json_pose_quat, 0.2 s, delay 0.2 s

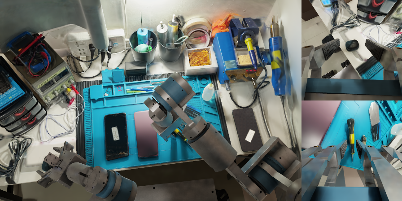R 390 -87 23, 15 -24 -96, 51 -81 29, 26. L 325 330 67, 37 53 -76, 82 -57 0, 74. Camera 59 39 1000, 42 -5 -90, -11 -99 0
{"right": {"position": [0.390, -0.087, 0.023], "rotation": [0.139, 0.951, 0.275, 0.039], "gripper": 0.026}, "left": {"position": [0.325, 0.330, 0.067], "rotation": [0.160, -0.833, -0.434, -0.303], "gripper": 0.074}}

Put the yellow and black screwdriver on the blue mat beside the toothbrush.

{"right": {"position": [0.388, -0.085, 0.034], "rotation": [0.140, 0.949, 0.278, 0.039], "gripper": 0.027}, "left": {"gripper": 0.076}}
